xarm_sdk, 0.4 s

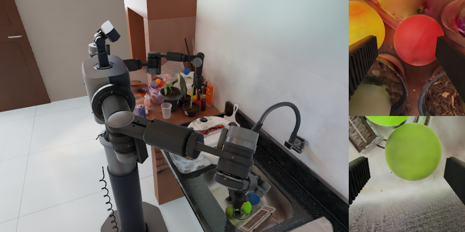R 433 -497 -82, 12 19 -97, -32 -92 -22, 72. L 645 330 55, 4 14 -99, 4 -99 -14, 59. Camera -67 -994 902, 31 77 -56, 93 -37 0
right.set_servo_cartesian([433.3, -497.5, -81.9, -167.3, -2.7, -19.9])
right.set_gripper_position(820)
left.set_servo_cartesian([645.5, 329.8, 55.0, -172.2, -2.7, 2.0])
left.set_gripper_position(667)

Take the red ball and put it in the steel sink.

right.set_servo_cartesian([433.5, -497.4, -81.7, -167.3, -2.7, -19.9])
right.set_gripper_position(849)
left.set_servo_cartesian([644.1, 324.0, 46.9, -172.6, 0.0, -4.2])
left.set_gripper_position(846)
